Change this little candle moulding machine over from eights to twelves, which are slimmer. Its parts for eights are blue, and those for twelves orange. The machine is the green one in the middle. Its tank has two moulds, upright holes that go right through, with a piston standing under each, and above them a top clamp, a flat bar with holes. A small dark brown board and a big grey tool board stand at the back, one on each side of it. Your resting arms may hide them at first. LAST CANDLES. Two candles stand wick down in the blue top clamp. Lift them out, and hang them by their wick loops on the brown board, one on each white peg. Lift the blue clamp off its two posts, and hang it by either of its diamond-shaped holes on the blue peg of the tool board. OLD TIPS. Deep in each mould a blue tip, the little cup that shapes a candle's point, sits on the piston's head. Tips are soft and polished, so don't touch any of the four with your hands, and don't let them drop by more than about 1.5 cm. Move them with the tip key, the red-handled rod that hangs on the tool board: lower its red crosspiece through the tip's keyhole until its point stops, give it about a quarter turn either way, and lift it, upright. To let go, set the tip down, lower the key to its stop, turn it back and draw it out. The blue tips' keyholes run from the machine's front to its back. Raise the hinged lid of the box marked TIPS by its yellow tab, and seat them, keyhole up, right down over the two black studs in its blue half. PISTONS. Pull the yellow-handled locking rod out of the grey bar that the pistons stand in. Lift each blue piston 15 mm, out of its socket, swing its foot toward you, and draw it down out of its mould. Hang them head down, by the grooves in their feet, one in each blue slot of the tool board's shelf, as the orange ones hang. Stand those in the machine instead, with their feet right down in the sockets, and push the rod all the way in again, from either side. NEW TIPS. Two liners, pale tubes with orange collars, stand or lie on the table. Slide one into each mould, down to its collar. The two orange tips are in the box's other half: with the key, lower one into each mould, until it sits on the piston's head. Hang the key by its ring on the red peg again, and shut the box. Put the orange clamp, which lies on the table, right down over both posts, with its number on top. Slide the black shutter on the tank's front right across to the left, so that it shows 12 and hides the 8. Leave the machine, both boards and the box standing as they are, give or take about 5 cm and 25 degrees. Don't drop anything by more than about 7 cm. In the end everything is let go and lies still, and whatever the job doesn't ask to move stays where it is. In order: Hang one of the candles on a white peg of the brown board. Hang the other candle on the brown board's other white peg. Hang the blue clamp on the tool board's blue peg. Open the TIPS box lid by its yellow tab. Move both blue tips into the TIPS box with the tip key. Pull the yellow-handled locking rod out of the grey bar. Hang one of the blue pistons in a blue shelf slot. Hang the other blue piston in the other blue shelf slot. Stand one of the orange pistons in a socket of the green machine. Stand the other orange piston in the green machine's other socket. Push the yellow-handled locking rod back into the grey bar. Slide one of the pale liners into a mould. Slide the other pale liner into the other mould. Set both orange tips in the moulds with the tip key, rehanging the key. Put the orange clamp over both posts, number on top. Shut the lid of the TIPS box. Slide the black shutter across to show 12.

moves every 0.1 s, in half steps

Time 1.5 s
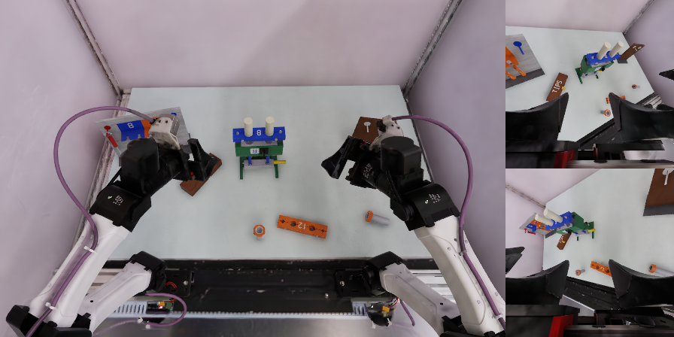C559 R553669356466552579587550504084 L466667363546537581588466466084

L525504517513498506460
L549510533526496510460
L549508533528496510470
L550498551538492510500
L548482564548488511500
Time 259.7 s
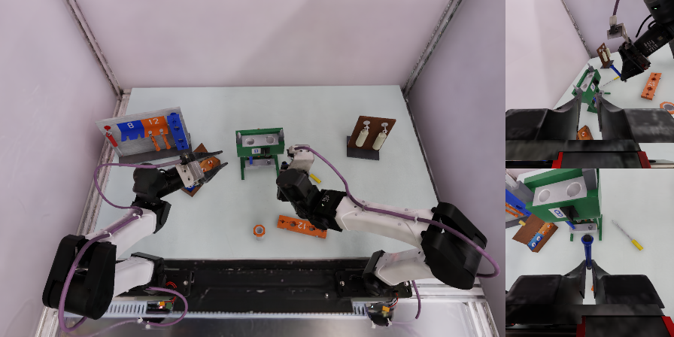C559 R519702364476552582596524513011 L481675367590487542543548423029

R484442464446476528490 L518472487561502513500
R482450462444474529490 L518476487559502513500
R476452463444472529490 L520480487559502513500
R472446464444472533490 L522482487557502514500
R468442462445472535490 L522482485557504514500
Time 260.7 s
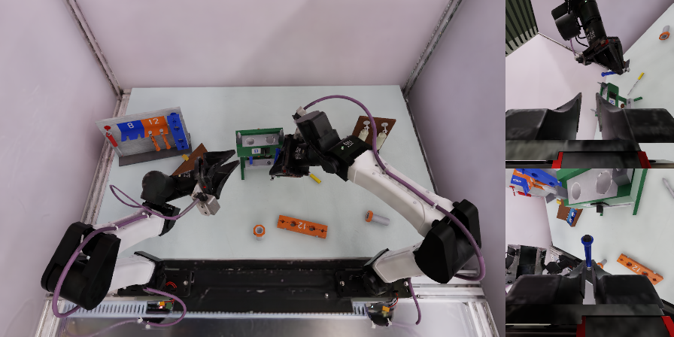C559 R513684361441572537579561508011 L491668361595479522528590467029

R472430460445472537490 L552480508523502505500
R472426460445474539490 L527480520514494502500
R472424460443474539490 L502486524506490501500
R473422457443474539490 L499490520504492499500
R476420459445474539490 L497488519502492500500
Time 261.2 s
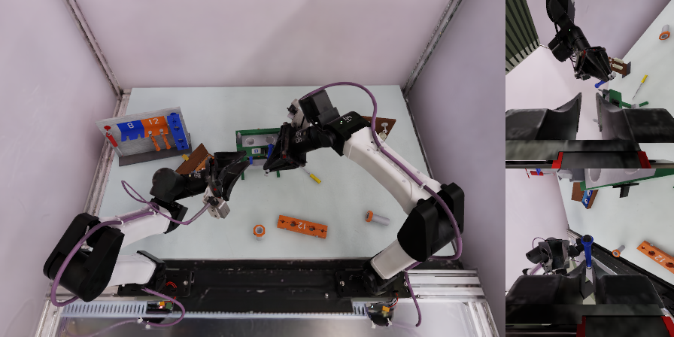C559 R508676360427567511567574497011 L496667360596479519525593474029

R480424461451476536490 L499488518502494498500
R486430462456480533490 L498490516
R493440467467484525490 L500494510
R494442471471486523490 L501500506
R494444475473488522490
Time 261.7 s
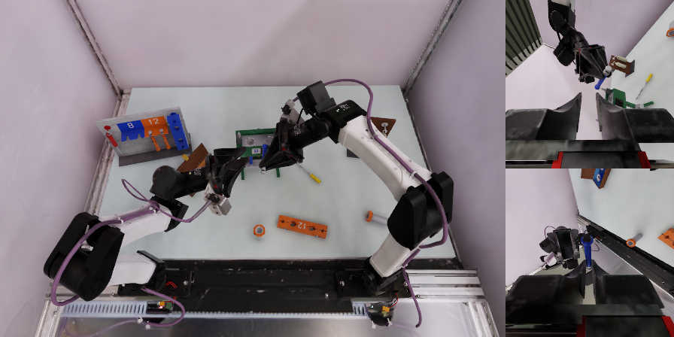C559 R505671357420560495560579489011 L496665362595478521527593476029

R495444479473488522490
R497444480473490522490
R497444482473490522490
R497444482475490522490
R499450482479492519490
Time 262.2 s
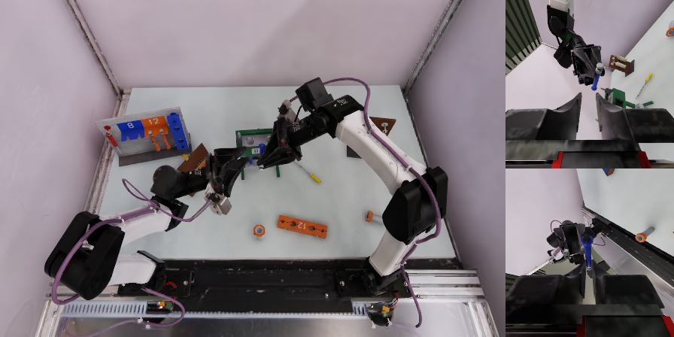C559 R503667356417553486555582483011 L496665362595478521527593475029

R502456484482494517490
R504458485486494514490
R504460485488494512490
R504462487488496512490
R504466489490496512490
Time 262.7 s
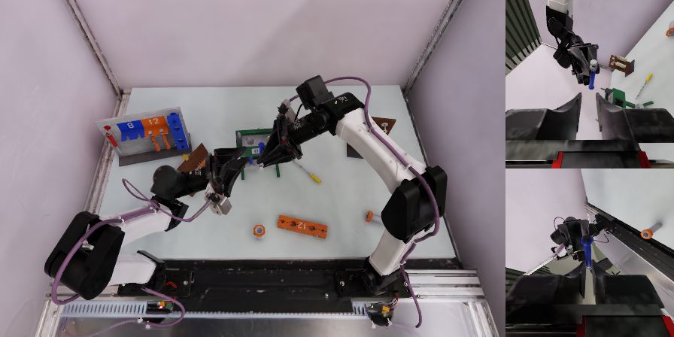C559 R504664356415550483553582480011 L496665362595478521527593475029

R502478490491496509490
R500484490495496507490
R499490492
R497494496
hold
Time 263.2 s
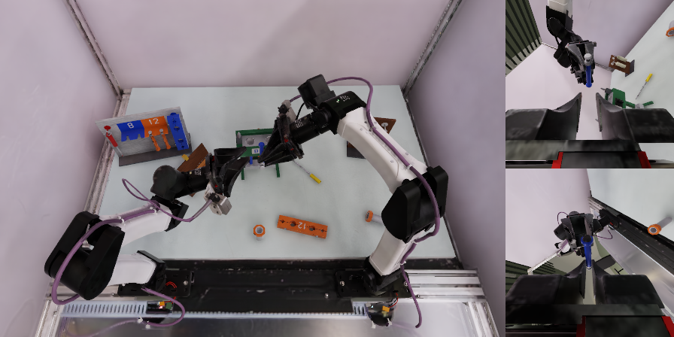C559 R504662355414546480550584478011 L496665362595478521527593475029

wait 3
L512498502
L527494504500502500500
L533494507
L535494507
L521500507
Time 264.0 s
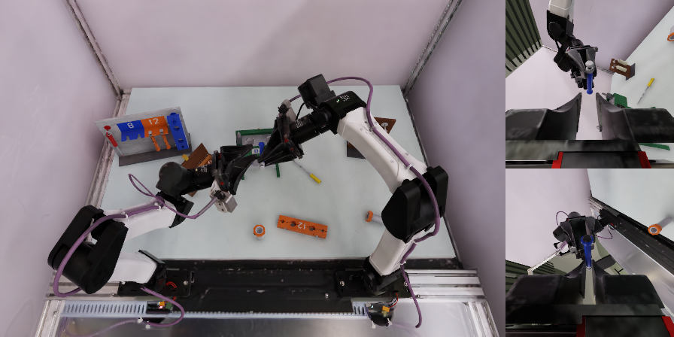C559 R504662355414546480550584478011 L501663363596477518527593474029

L518504509
L516506512
L520506511
L520504509
L518504509
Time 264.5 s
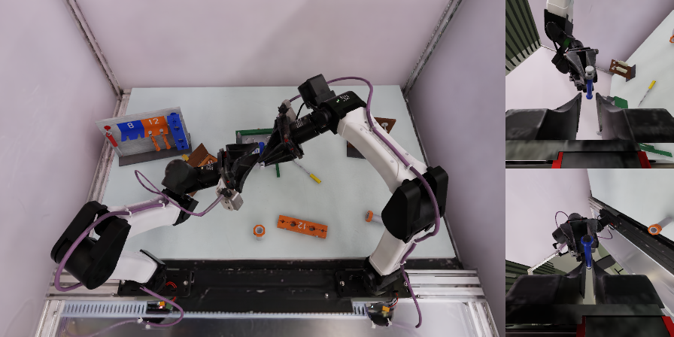C559 R504662355414546480550584478011 L504663363596477519527593474029

L517502508
L515504508
L511506506
L505508505
L503508506
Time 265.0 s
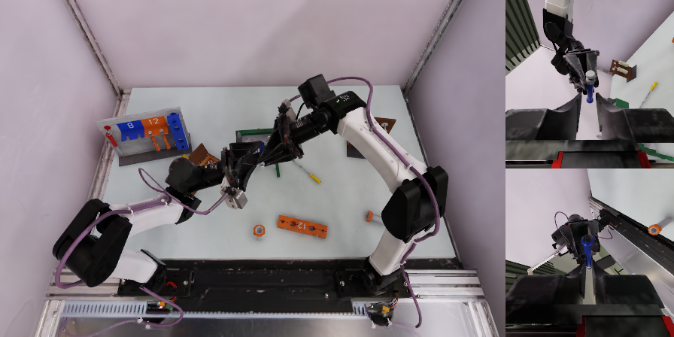C559 R504662355414546480550584478011 L506662364595477519527593474029

L503508504
L503508504
L502506502
L500504502
L500502500
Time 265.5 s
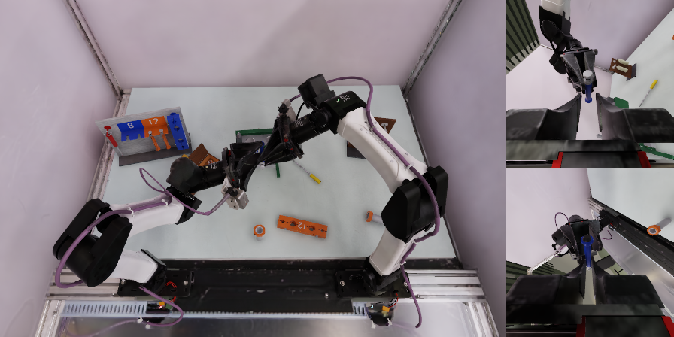C559 R504662355414547480550584478011 L506663365595479521526593475029

hold
hold
hold
hold
L500500498500502498472
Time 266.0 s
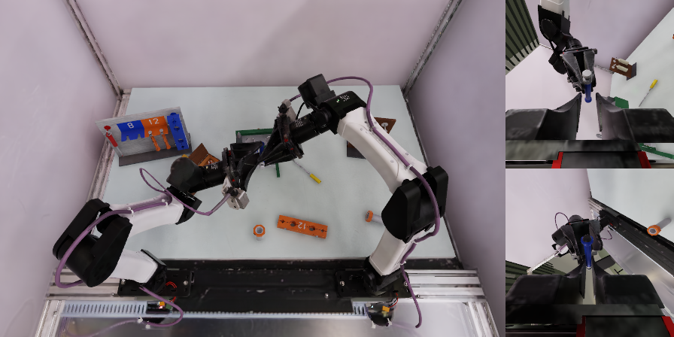C559 R504662355414547480550584478011 L506663365595479521526593475024

L500500498500502498472
L500498498500502498482
L500500498500502498492
L500498498500502498492
L500498498500502498492
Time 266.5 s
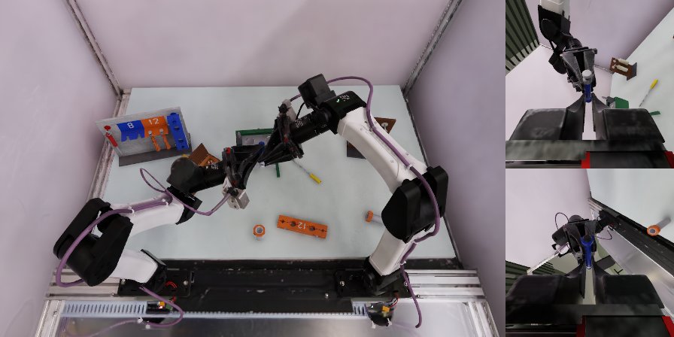C559 R504662355414547481550584478011 L506663365595479521526593475010

hold
hold
hold
hold
R500500500500500500516
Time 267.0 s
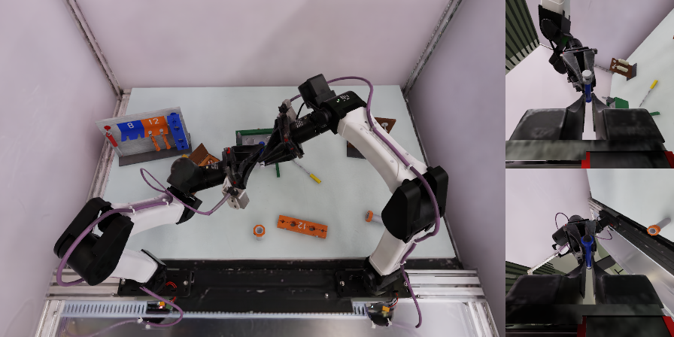C559 R504662355414547481550584478011 L507663365595478521527593475010

R500500500500500500516
R500500500500500500515
hold
L500504500
L500506500
L498506502
R521490503 L498506502
R539482506 L498506502
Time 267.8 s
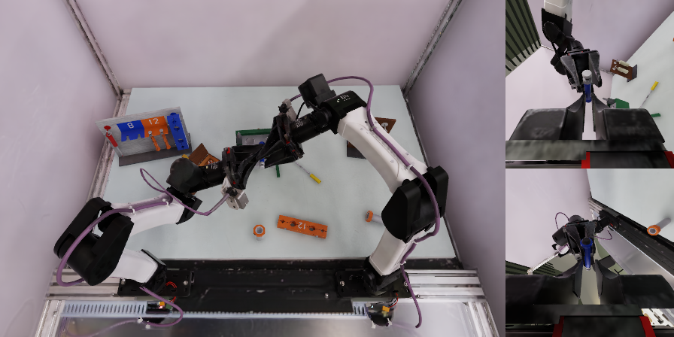C559 R504661355414547481550584478026 L507662364595477520527593475010

R552478508509504495500 L500506500
R558484508515506490500 L500506500
R540502498524510482500 L480510499498496500492
R527512492533512477500 L457514498493492497492
R517514489543516473500 L432518506486482490492
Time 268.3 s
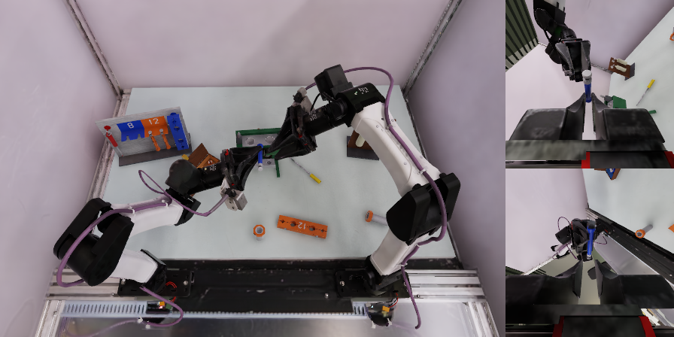C559 R512658358416553493553583486026 L504666365595479522527592472010

R513522494546520471500 L415504513481474479492
R507534503546522469500 L412490519479468471492
R504540514544524469500 L409486526477462465492
R506544523544526469500 L405484530474460463492
R506542525544528471500 L402486531472458462492
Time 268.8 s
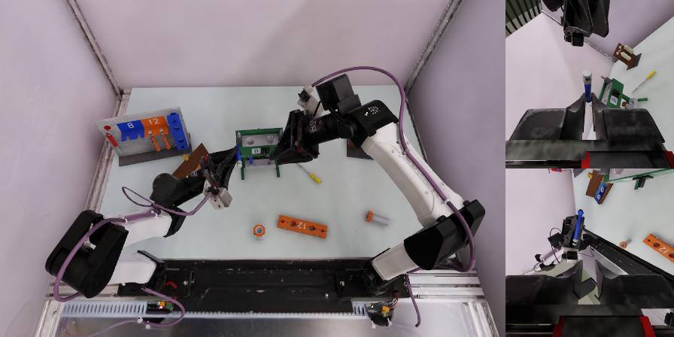C559 R512660356425564517565576504026 L489669368586474543543584465010

R506542527546530471500 L398486534472458462492
R506540529548530472500 L398490532472458462492
R505542536550530472500 L400496533472458462492
R504544540550532472500 L402502531470458464492
R503550546552534472500 L402512531468458464492
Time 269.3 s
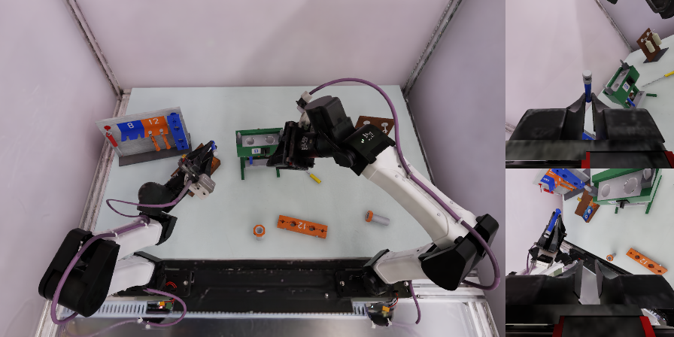C559 R512666356438566542577562516026 L472668373568468566565568467010

R501552548554534472500 L400524531466458465492
R498556553555534474500 L400540533464460465492
R496558557557534475500 L400552533464460465492
R502538552546528483500 L427542525472470474492
R500540553546526483500 L432544520476472473492
